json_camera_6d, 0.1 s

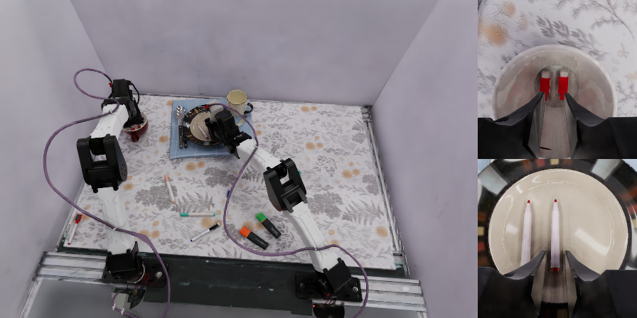R -109 -120 1150, -50 -39 77, 83 -47 30, 21. L -424 -145 1121, -27 -4 96, 91 -33 24, 23. Camera 943, 1 -53 -85
{"right": {"position": [-0.109, -0.120, 1.150], "rotation": [-0.244, -0.793, -0.559, 0.833, -0.466, 0.298], "gripper": 0.021}, "left": {"position": [-0.424, -0.145, 1.121], "rotation": [-0.312, -0.941, -0.129, 0.910, -0.335, 0.244], "gripper": 0.023}}

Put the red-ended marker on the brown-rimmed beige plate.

{"right": {"position": [-0.114, -0.125, 1.110], "rotation": [-0.261, -0.805, -0.533, 0.833, -0.467, 0.297], "gripper": 0.045}, "left": {"position": [-0.423, -0.158, 1.035], "rotation": [-0.267, -0.962, -0.062, 0.931, -0.274, 0.240], "gripper": 0.023}}
